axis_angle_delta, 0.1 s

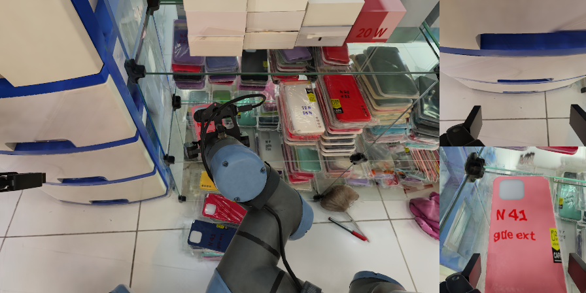R 500 -6 361, 65 14 -75, 21 -98 0, 88. L 368 393 426, 47 0 -88, 3 -100 2, 88. Camera 162 -19 916, 50 -1 -87, -1 -100 0

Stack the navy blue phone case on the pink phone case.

right position: -0.9 -0.2 0.8; rotation: -0.29 0.21 0.94 0.3
left position: -0.1 -1.0 -0.9; rotation: 0.00 -0.02 -1.00 3.3
